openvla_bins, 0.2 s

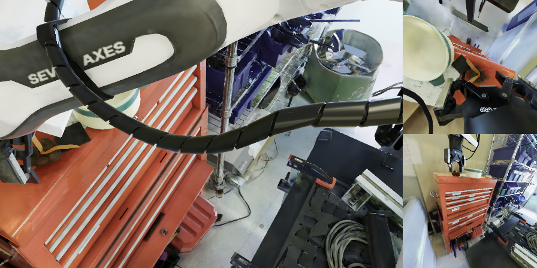R -243 34 621, 3 59 81, -11 81 -58, 83. Camera 544, 0 -60 -80

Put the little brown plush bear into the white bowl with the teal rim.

128 130 130 128 127 128 254
